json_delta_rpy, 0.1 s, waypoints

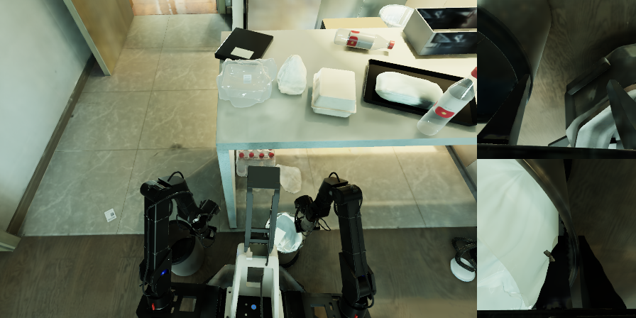R 262 -236 282, -1 -2 -100, 15 -99 2, 5. L 195 216 372, 5 -1 -100, -19 -98 0, 58. Camera -112 43 1477, 54 4 -84, 5 -100 -1

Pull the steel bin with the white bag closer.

{"right": {"position": {"x": 1.8, "y": 6.0, "z": -2.3}, "rotation": {"roll": 1.1, "pitch": -0.4, "yaw": 0.5}, "grip": 0.00}, "left": {"position": {"x": 1.2, "y": -25.7, "z": 1.4}, "rotation": {"roll": -0.1, "pitch": 0.6, "yaw": 1.2}, "grip": 0.58}}
